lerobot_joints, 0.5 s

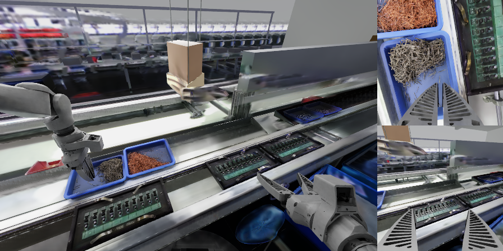R joints -144 5 9 -166 5 -24 8, 215 -260 186, 93 0 -36, 0 -100 -1, 119. L joints -62 68 160 -100 -29 27 -54, 305 452 64, 1 0 -100, -97 -22 -1, 10. Base. Camera -116 26 595, 84 2 -54, 1 -100 -1
{"right_j1.pos": -143.6, "right_j2.pos": 5.0, "right_j3.pos": 9.2, "right_j4.pos": -166.4, "right_j5.pos": 5.2, "right_j6.pos": -23.8, "right_j7.pos": 7.8, "right_grip.pos": 99, "left_j1.pos": -61.7, "left_j2.pos": 68.4, "left_j3.pos": 159.7, "left_j4.pos": -99.6, "left_j5.pos": -28.8, "left_j6.pos": 27.2, "left_j7.pos": -54.0, "left_grip.pos": 8, "forward.pos": 0.0, "left.pos": 0.0, "turn_left.pos": 0.0}

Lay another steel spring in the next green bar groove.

{"right_j1.pos": -143.6, "right_j2.pos": 5.0, "right_j3.pos": 9.2, "right_j4.pos": -166.4, "right_j5.pos": 5.2, "right_j6.pos": -23.8, "right_j7.pos": 7.8, "right_grip.pos": 99, "left_j1.pos": -59.9, "left_j2.pos": 68.8, "left_j3.pos": 159.3, "left_j4.pos": -97.2, "left_j5.pos": -27.9, "left_j6.pos": 24.0, "left_j7.pos": -54.5, "left_grip.pos": 8, "forward.pos": -0.1, "left.pos": 0.0, "turn_left.pos": 0.0}
